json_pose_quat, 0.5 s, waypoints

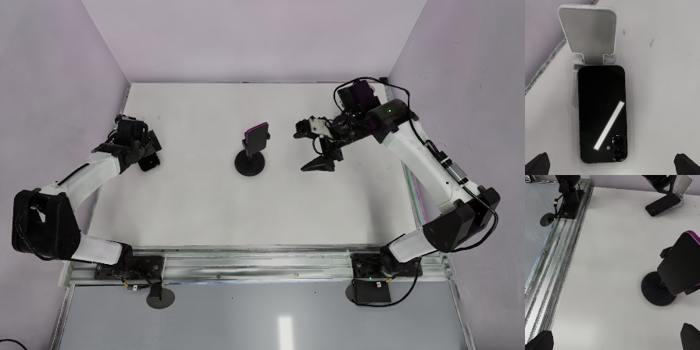R 242 -126 300, -8 80 -59, 99 11 1, 95. L 379 396 128, 62 27 -74, 43 -90 4, 95. Camera -150 -24 948, 45 1 -89, -1 -100 -1
{"right": {"position": [0.242, -0.126, 0.300], "rotation": [0.332, -0.594, -0.666, -0.306], "gripper": 0.095}, "left": {"position": [0.379, 0.396, 0.128], "rotation": [0.064, -0.908, -0.214, -0.355], "gripper": 0.095}}

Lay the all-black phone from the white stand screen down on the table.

{"right": {"position": [0.241, -0.126, 0.299], "rotation": [0.332, -0.597, -0.664, -0.304]}, "left": {"position": [0.371, 0.402, 0.090], "rotation": [0.078, -0.915, -0.241, -0.314]}}
